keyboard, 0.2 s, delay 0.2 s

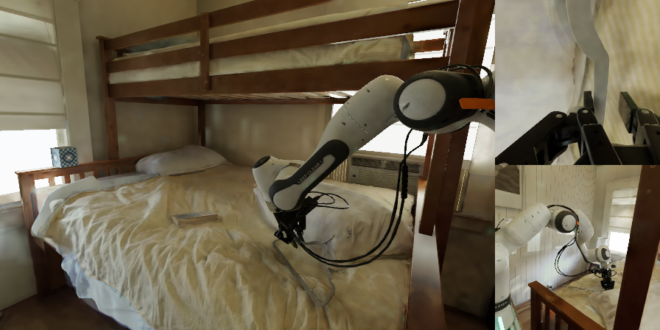R 196 453 833, 43 89 17, -77 46 -45, 30. Camera 594, 1 20 98, 100 -3 0

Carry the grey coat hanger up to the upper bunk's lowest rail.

-
